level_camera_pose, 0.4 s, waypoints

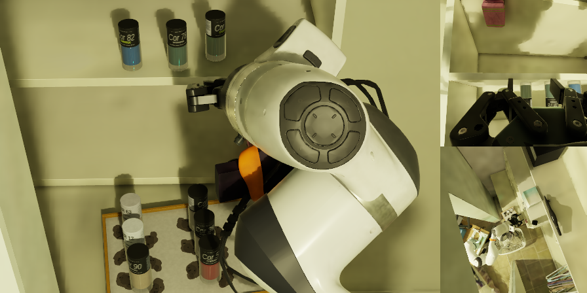R 11 489 720, -20 47 86, -98 -2 -21, 59. Camera 1504, -1 63 77, 100 1 0
R503622430480547586402498479059

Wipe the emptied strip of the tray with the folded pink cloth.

R517649434494554584400500493064
